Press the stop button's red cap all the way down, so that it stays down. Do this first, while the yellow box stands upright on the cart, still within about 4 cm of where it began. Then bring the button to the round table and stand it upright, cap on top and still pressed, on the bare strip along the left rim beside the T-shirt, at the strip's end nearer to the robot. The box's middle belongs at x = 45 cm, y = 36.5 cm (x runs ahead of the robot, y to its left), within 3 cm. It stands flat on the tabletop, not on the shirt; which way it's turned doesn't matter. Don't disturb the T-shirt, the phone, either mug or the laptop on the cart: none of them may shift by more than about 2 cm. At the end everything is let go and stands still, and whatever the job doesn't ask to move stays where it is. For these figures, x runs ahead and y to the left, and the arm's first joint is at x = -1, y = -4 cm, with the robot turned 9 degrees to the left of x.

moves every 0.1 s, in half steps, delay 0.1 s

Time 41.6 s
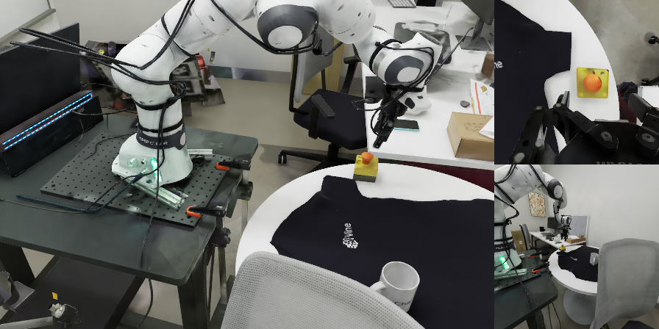C538 R598697534476597505523501597089e517575487

R507504504
R508504503
R507504504
R507504504
R508504503
R508504503
R508504503
R505504503
R503504502
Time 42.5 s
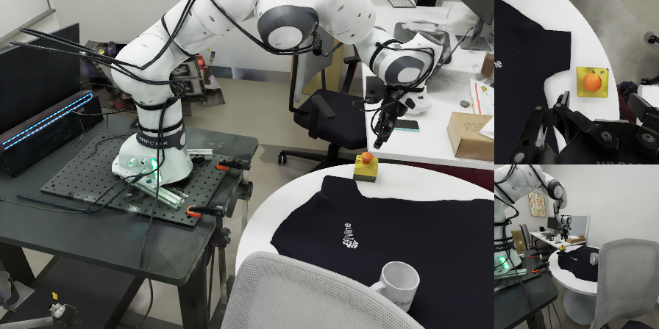C538 R598697534476597506523500597089e517576487

hold
hold
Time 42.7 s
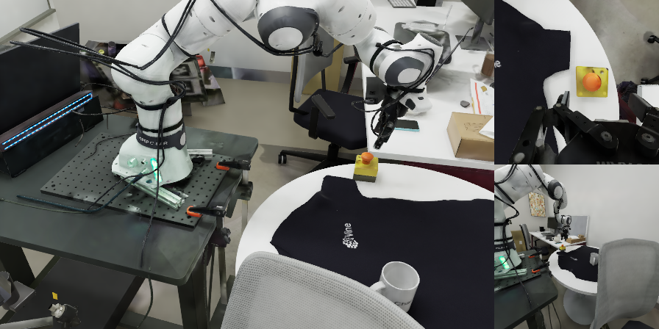C538 R598698535476597506524500597089e517576487

hold
hold
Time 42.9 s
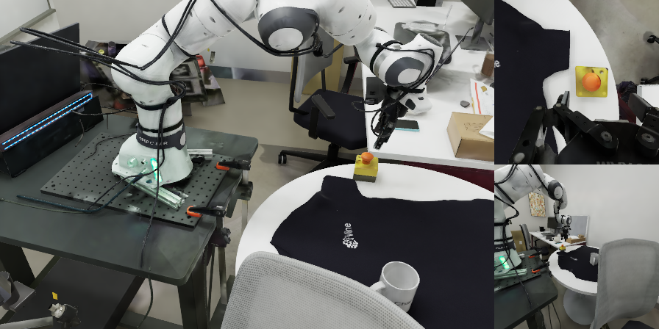C538 R598698535476597506523500597089e517576487

hold
